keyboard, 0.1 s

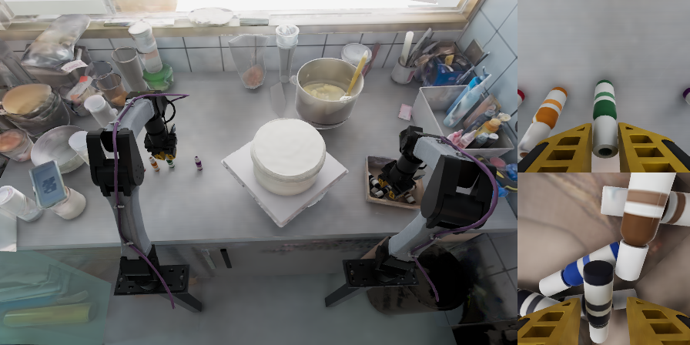R 435 837 445, 1 100 -3, 46 -3 -89, 31. L -318 813 561, 1 100 -9, 100 0 4, 15. Camera 882, 0 85 52, 100 0 0

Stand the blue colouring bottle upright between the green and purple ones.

R> f1 s1 x1 L> x15
